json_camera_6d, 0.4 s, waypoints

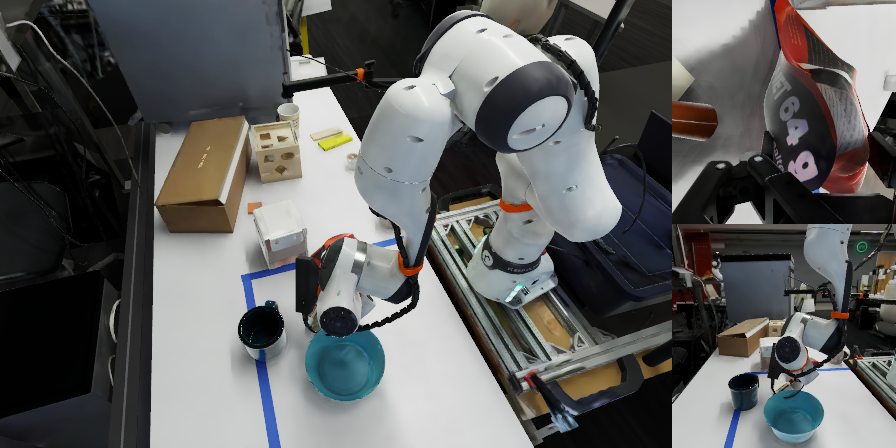R 13 99 986, 2 -23 97, 4 -97 -23, 70. Camera 871, 0 -64 -76
{"arm": {"position": [0.013, 0.099, 0.986], "rotation": [-0.999, -0.039, 0.012, 0.035, -0.973, -0.229], "gripper": 0.070}}

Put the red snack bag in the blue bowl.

{"arm": {"position": [0.018, 0.085, 0.906], "rotation": [-0.999, -0.038, 0.013, 0.034, -0.973, -0.229], "gripper": 0.070}}
